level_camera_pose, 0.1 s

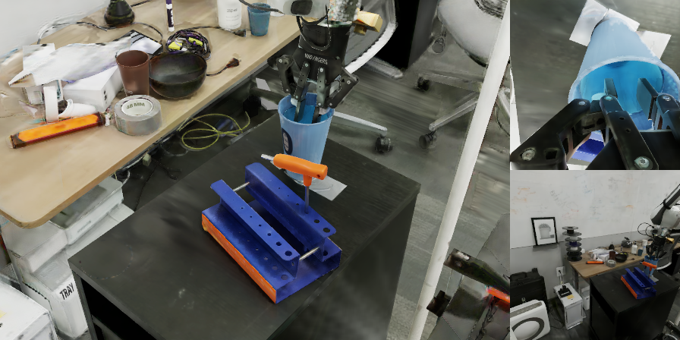R 86 616 844, -15 97 -21, 87 2 -49, 28. Camera 735, 0 65 76, 100 0 0
R521654461485597479587502451028

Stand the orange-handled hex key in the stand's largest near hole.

R521651462485597479587503450028
